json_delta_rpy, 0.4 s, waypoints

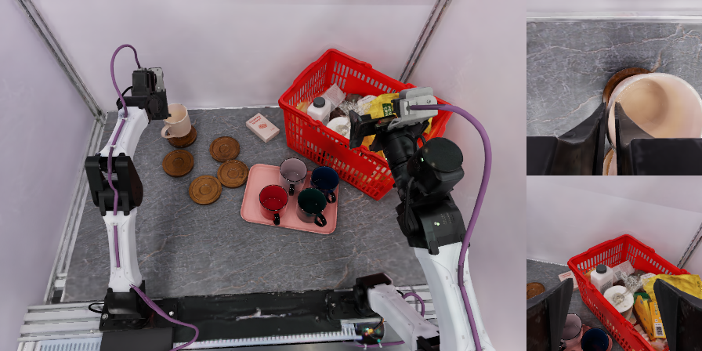R 294 -262 481, 98 14 12, 13 -98 12, 84. L 627 286 122, 72 1 -69, 2 -100 1, 7. Camera -138 -13 967, 51 -3 -86, -5 -100 1

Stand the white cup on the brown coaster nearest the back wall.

{"right": {"position": {"x": 0.0, "y": 0.0, "z": 0.2}}, "left": {"position": {"x": 2.9, "y": 0.1, "z": -24.7}, "rotation": {"roll": 0.6, "pitch": 1.0, "yaw": -1.0}, "grip": 0.00}}
